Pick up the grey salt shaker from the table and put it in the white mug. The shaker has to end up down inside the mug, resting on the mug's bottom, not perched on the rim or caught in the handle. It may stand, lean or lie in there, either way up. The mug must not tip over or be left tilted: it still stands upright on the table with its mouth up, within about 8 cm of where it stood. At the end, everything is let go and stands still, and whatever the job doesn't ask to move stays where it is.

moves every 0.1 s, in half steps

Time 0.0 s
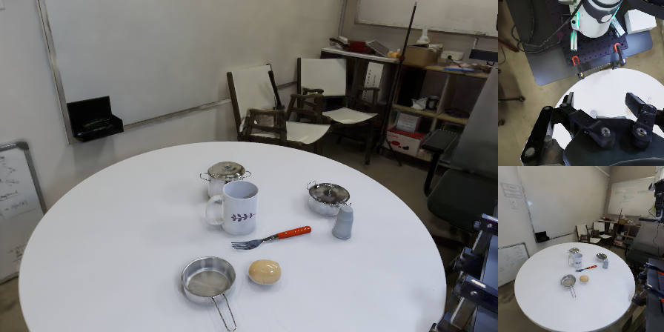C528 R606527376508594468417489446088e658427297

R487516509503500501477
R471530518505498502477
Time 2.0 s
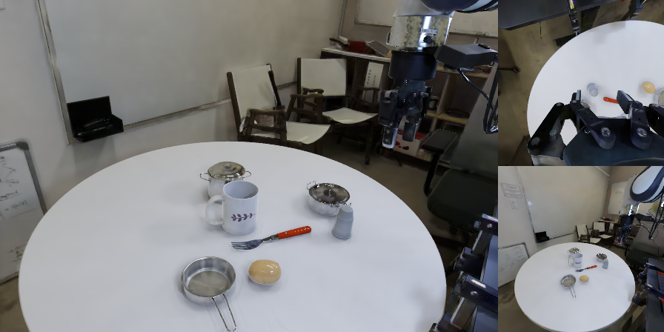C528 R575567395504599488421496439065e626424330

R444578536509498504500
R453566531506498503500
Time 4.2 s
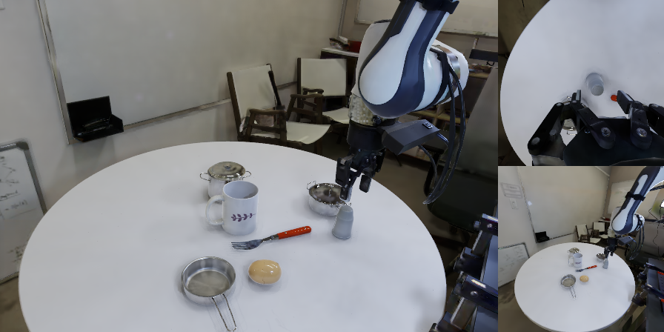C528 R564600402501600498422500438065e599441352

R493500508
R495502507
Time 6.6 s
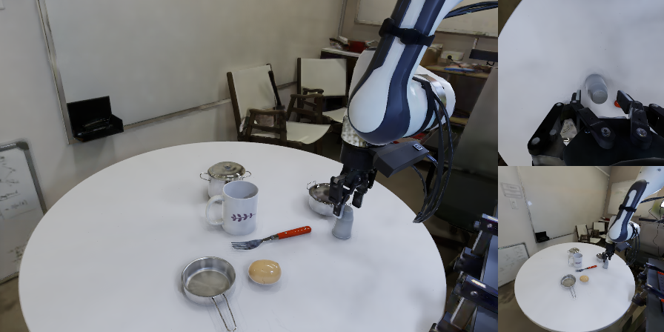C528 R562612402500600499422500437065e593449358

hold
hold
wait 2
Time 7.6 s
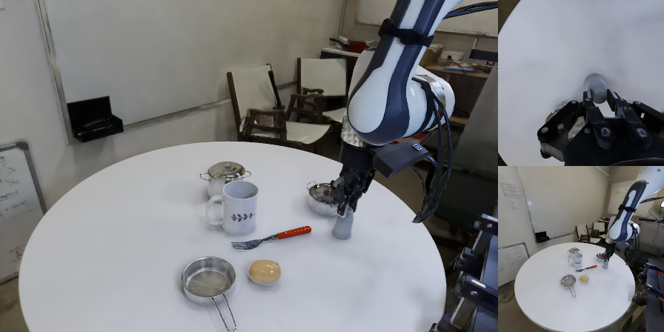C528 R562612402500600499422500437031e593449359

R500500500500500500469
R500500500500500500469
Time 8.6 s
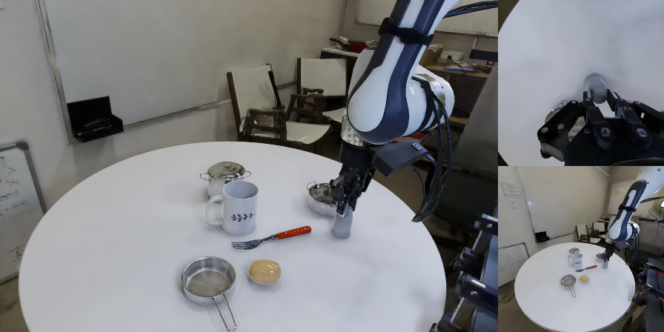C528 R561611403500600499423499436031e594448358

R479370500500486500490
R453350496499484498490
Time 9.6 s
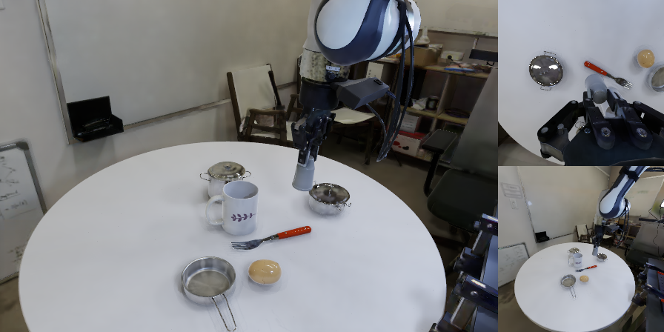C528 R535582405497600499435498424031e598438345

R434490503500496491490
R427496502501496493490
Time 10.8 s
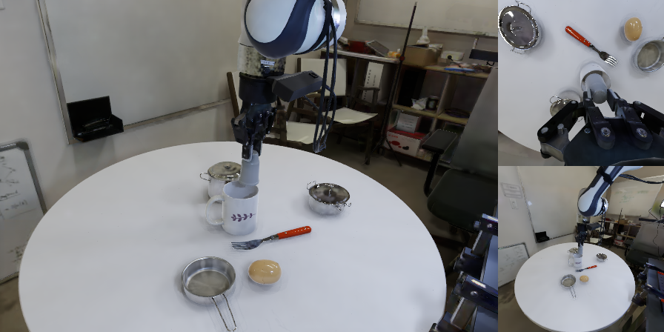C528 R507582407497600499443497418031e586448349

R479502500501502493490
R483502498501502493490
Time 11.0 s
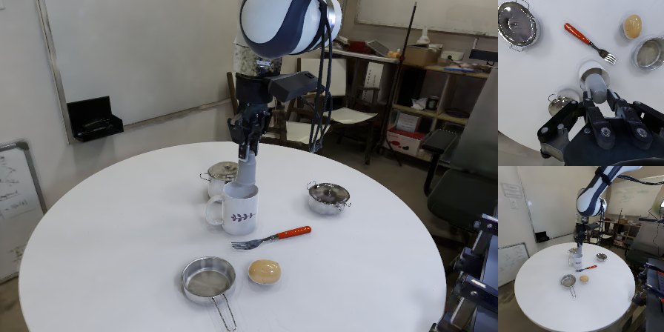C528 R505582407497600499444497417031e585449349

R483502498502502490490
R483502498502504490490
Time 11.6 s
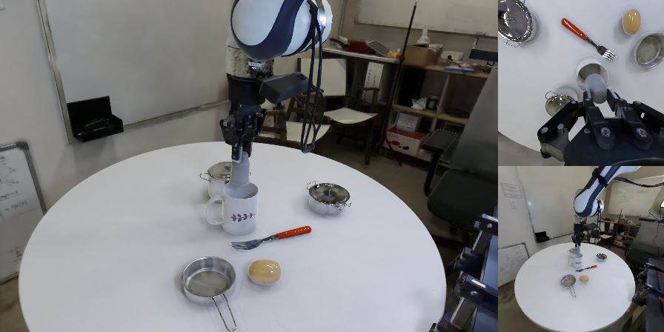C528 R502583407497600499444497417031e583451349

R504496498501504493490
R505496497501504493490
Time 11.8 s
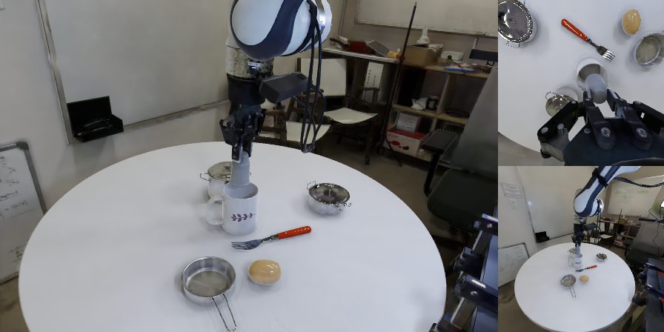C528 R502583407498600498443498418031e583451349

R504496498501502493490
hold
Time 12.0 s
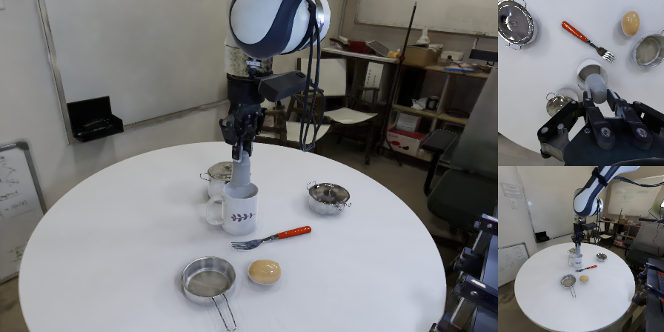C528 R502582406500600498443498418031e583451349

hold
hold
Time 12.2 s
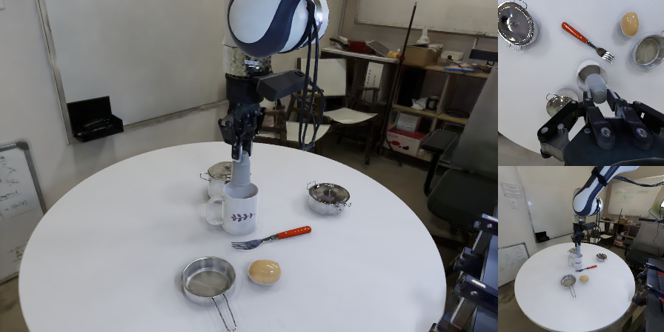C528 R502582406501600498443499418031e583451349

R504502503
R504502503
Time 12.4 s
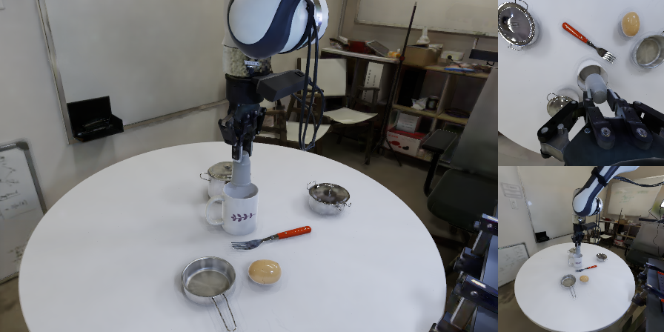C528 R502582406501600499443500418031e582451349

hold
hold
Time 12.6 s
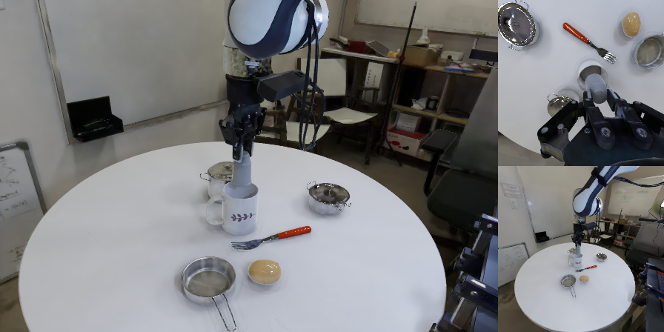C528 R502583407501600499442500418031e582452349

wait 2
R500520500
R498540501
R498568501
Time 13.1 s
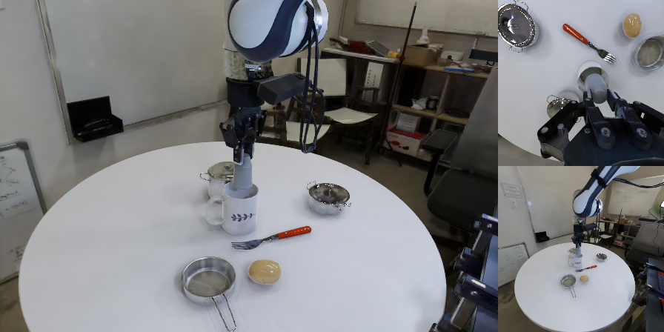C528 R503585406502600498442500418031e582453349

R496590505
R492580506
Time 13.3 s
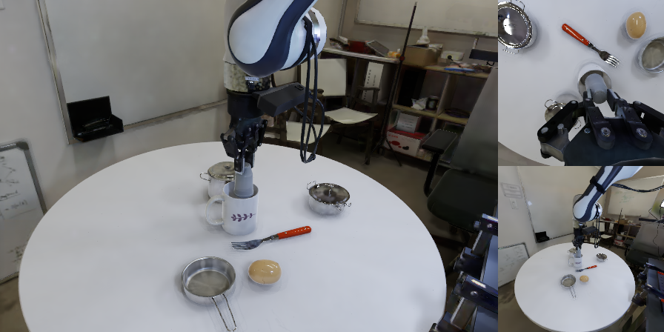C528 R504591406503600498443500418031e580455350

R490578507
R488568507
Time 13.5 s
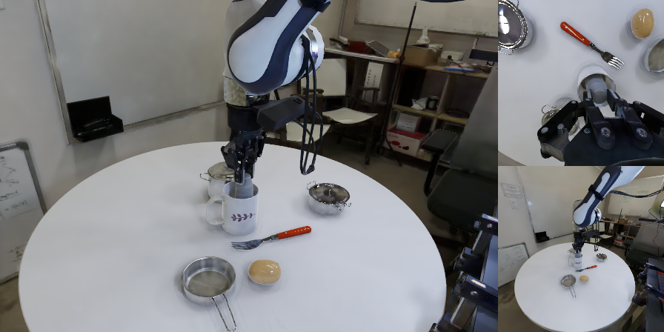C528 R504597406503600498443501418031e578459351

R488550507503500505490
R488544507501500506490
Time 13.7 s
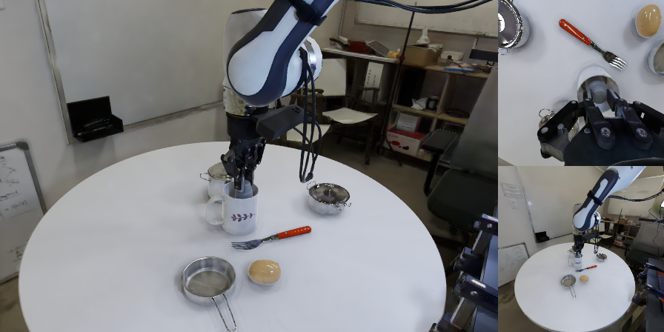C528 R504601406503600499443501418031e576461352

R488538507501500506490
R487532505501500506490
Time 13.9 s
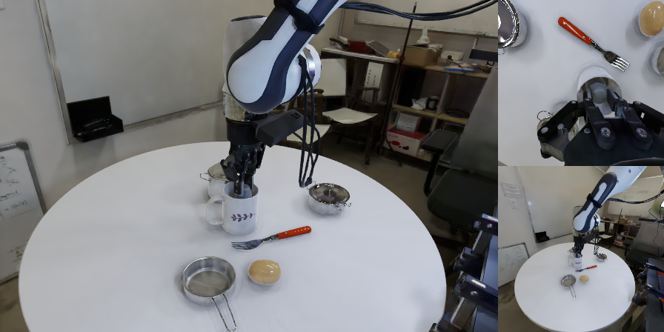C528 R504603406503600499443501418031e575463353

R488528504501500506490
R488526504
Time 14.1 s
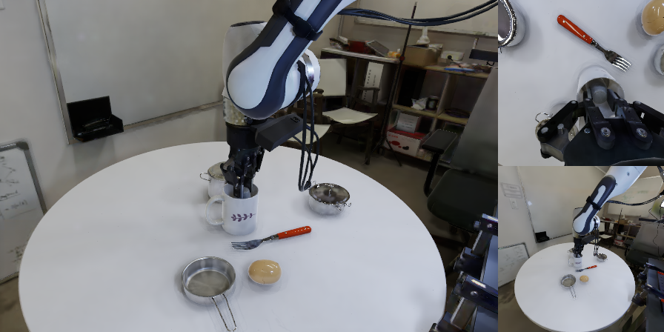C528 R504605406503600499443501418031e575464353

R490524503
R490522503
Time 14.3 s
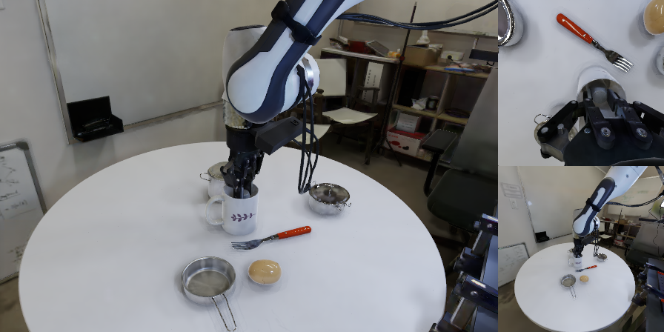C528 R504607406503600499443501418031e574465353

R490522503
R490520503
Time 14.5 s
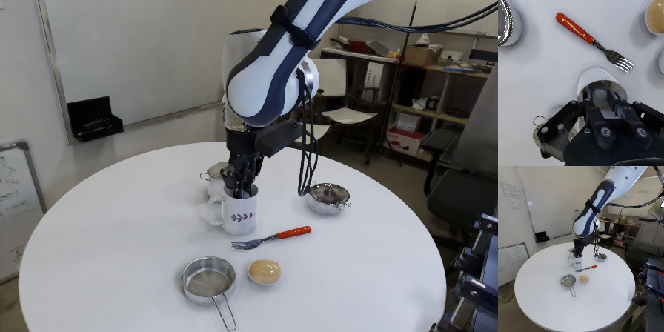C528 R504608406503600499443501418031e574466354

R490518503
R490512503
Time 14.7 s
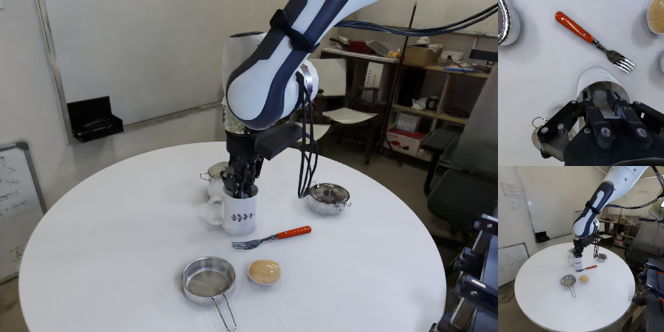C528 R504609406503600499443501418031e574467354

R490508503499500507490
R489504501499500507490
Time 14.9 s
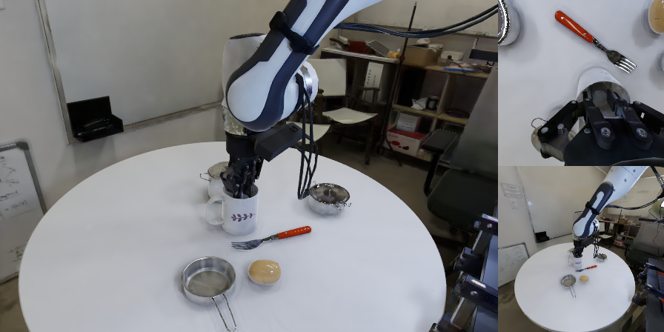C528 R504610407503600500443501418031e573468354

R489504501498500505490
R491502500
R491504500
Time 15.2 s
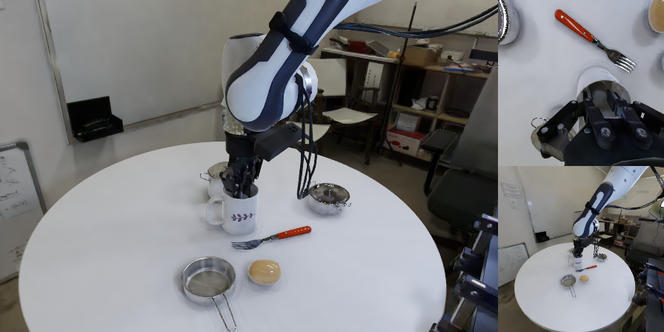C528 R503610407503600500443501418031e573468354

R493504499
R496502500
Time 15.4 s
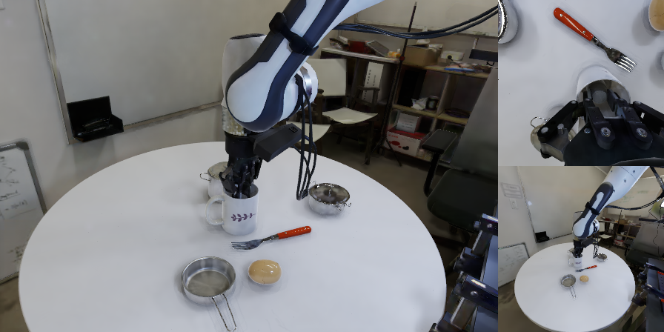C528 R503610407502600500443501418031e574468354

R497502499
R497502499499500503514
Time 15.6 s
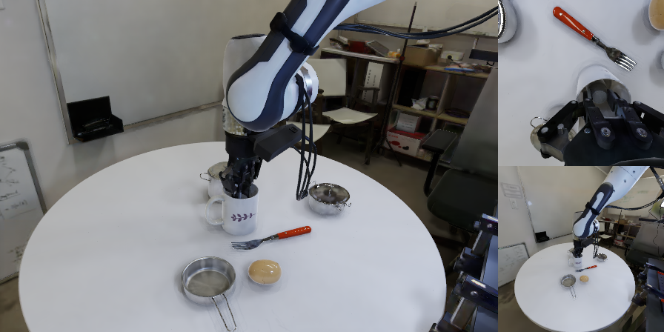C528 R503610407501600499443500418031e574468355

R499500498501500502507
R498500496500500500507
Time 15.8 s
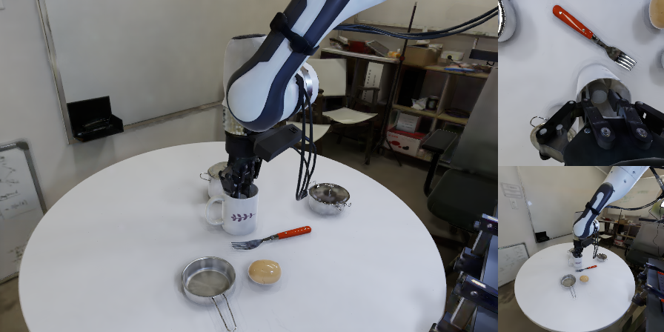C528 R502610407501600499443500418038e574468355

hold
hold
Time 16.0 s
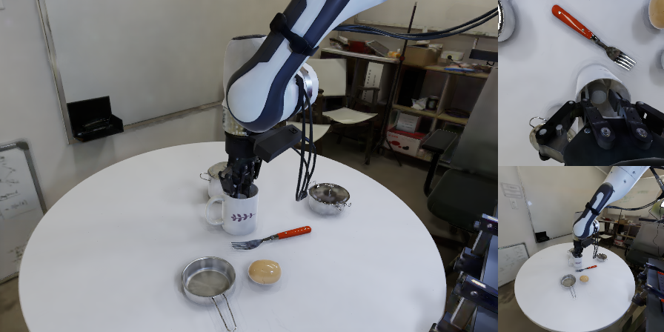C528 R502610407500600499443500418037e574468355

hold
hold
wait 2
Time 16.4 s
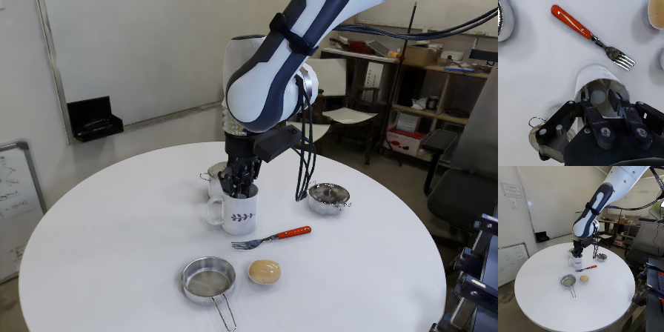C528 R502610407500600499443499418037e574468355

hold
R503498501
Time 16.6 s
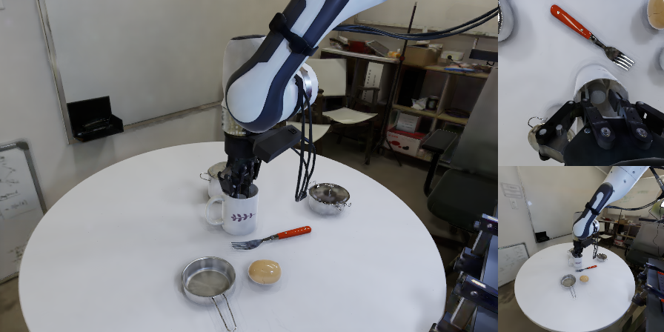C528 R502610406500600499443499418037e574468355

R504498503
R505492502
R507486501
R508468498
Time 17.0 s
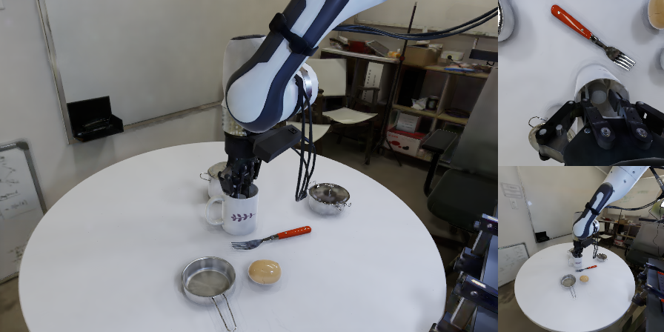C528 R502610407500600499443500418037e574468355

R509448495
R514420493
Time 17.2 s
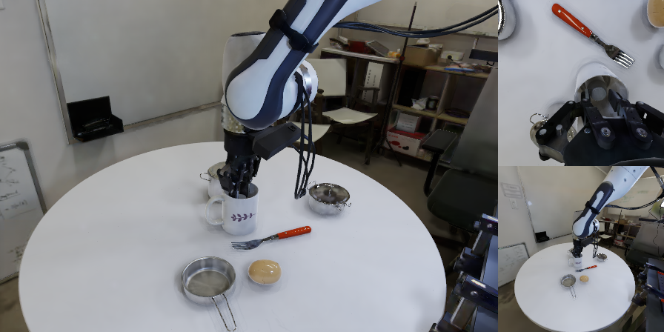C528 R501608407500600500443500418037e574467354

R519398488
R527376483499500498540
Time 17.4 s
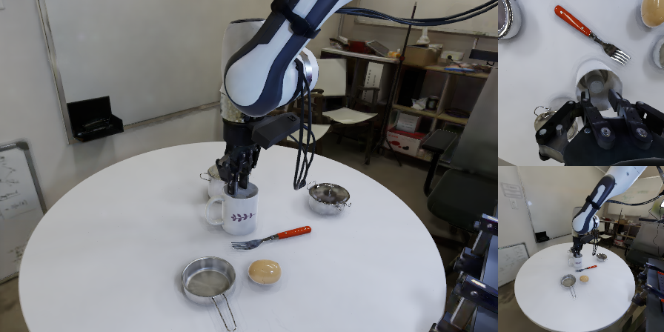C528 R501602408500600500443500418038e576463353

R534364478499500498540
R537380476498500496540
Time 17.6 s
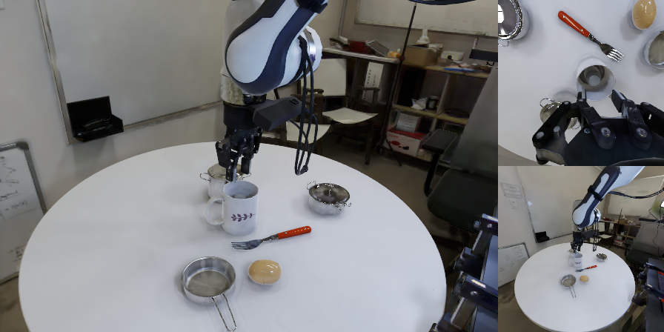C528 R501593407499600500443499418053e579458351

R539400475498500496539
R536438479498500496531
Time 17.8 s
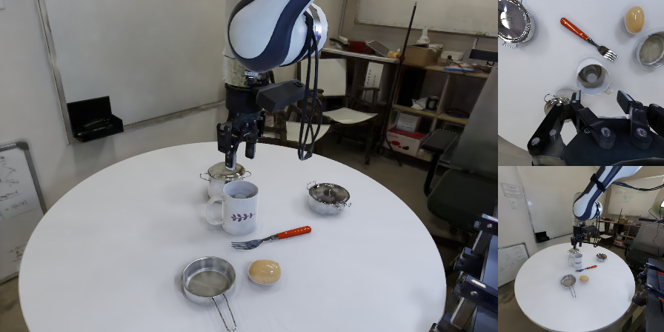C528 R502586406499600499443499418070e581453349

R532468483500500496522
R529488487500500496514
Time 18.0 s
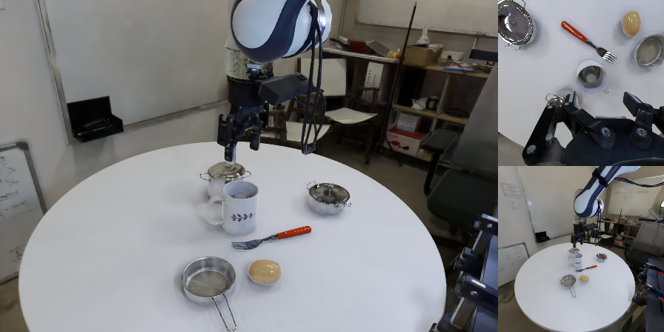C528 R503583406499600499443499418085e583451349

R524494490500500496505
R520494492
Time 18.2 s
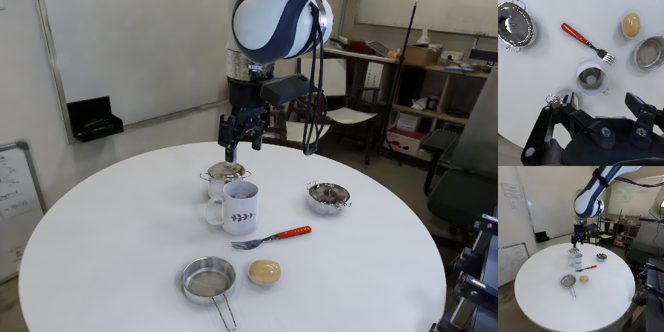C528 R503584405500600499443499418087e583451349

R519492492
R515490494
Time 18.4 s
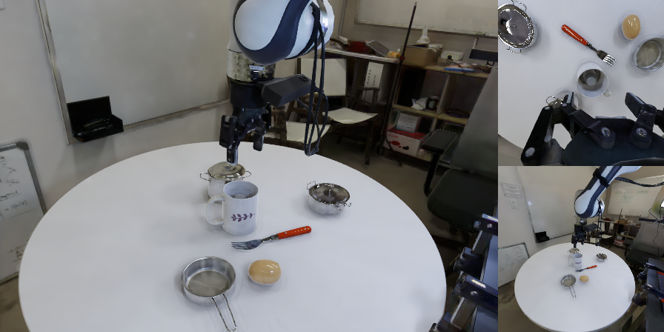C528 R504584405500600499443499418087e583450348

R512490496
R508492498
